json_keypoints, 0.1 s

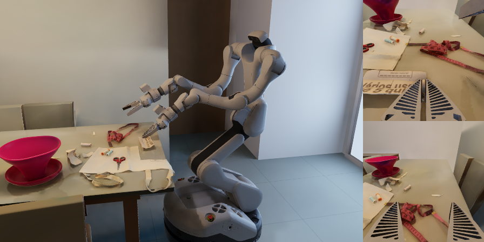R 521 -230 147, 91 0 -42, -2 -100 -3, 119. L 449 -80 22, 77 -10 -63, -13 -99 0, 8. Base. Camera 957 1756 813, -36 -87 -34, -93 38 0
{"right": {"points": [412.4, -229.6, 197.6, 522.5, -160.5, 149.2, 520.3, -299.6, 145.5]}, "left": {"points": [356.5, -67.7, 97.5, 447.3, -93.8, 22.1, 450.9, -65.7, 22.1]}, "base": [0.0, 0.0, 0.000]}

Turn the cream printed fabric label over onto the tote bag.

{"right": {"points": [412.4, -229.6, 197.4, 522.5, -160.5, 148.9, 520.2, -299.6, 145.3]}, "left": {"points": [357.0, -67.6, 97.9, 448.3, -89.6, 22.5, 450.9, -69.8, 22.6]}, "base": [0.0, 0.1, 0.000]}
